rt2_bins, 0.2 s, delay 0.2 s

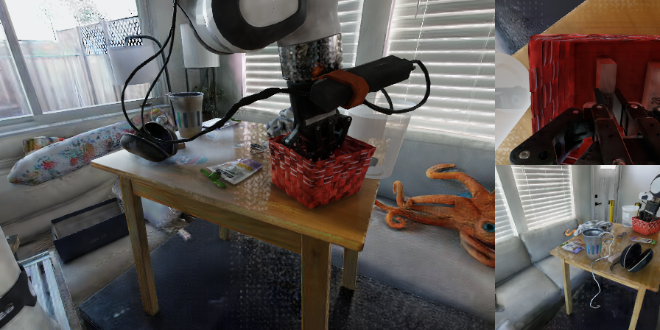R 488 -205 33, 21 -7 -97, -94 26 -22, 14. Camera 102 -429 226, 62 68 -39, 73 -68 -2

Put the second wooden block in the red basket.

0 128 128 128 128 128 129 170
